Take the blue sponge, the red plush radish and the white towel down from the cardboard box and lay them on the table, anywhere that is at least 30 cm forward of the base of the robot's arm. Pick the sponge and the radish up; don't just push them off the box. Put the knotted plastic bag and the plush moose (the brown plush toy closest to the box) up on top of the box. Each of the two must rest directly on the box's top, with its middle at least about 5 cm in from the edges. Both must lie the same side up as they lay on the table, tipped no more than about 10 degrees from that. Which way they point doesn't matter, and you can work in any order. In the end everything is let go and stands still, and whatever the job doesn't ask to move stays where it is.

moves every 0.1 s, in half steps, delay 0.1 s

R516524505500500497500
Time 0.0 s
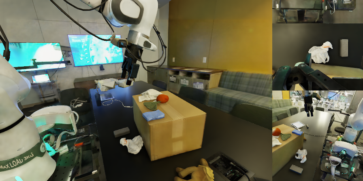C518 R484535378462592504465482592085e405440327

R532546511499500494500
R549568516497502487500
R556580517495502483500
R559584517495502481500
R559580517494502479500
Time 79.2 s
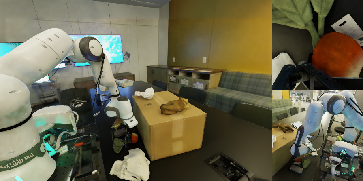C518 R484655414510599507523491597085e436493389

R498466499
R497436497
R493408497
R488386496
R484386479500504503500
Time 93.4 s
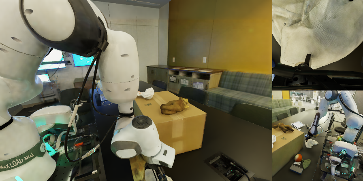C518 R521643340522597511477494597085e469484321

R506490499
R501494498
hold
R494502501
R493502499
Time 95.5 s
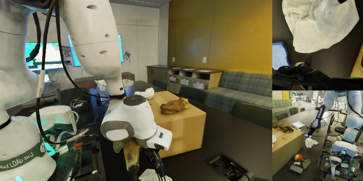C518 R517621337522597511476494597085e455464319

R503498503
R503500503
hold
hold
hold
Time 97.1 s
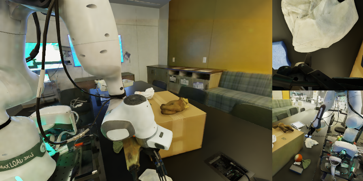C518 R517621338522597511476494597085e454464319

done
